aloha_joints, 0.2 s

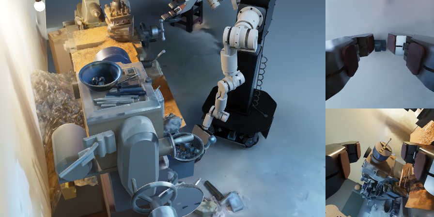R joints 149 -71 13 98 22 -2 -80, 534 177 1034, 29 95 8, 46 -6 -89, 101. L joints -83 -98 126 -13 66 36 -165, 202 464 25, 16 34 -93, 91 -42 0, 40. Torso joints 113. Base. Head 10 62. Camera -378 2267 2258, 31 -67 -67, -91 -41 0
[-1.447, -1.709, 2.194, -0.227, 1.160, 0.622, -2.884, 0.39, 2.595, -1.241, 0.233, 1.717, 0.380, -0.029, -1.397, 1.00, 0.113, 0.000, 0.000, 0.000, 0.173, 1.083]

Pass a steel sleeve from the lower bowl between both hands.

[-1.448, -1.711, 2.188, -0.226, 1.164, 0.623, -2.884, 0.40, 2.599, -1.241, 0.233, 1.719, 0.381, -0.031, -1.395, 1.00, 0.110, 0.000, 0.000, -0.001, 0.172, 1.081]
